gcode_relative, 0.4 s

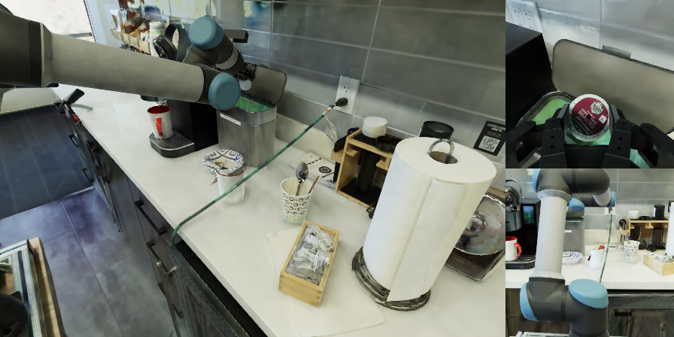R 832 158 304, 74 38 -56, 47 -88 1, 42. Camera 225 -577 555, 55 63 -55, 75 -66 1

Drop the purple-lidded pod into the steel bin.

G91 G1 X0.1 Y0.0 Z-0.8 A0.0 B0.0 C0.0 S1.9
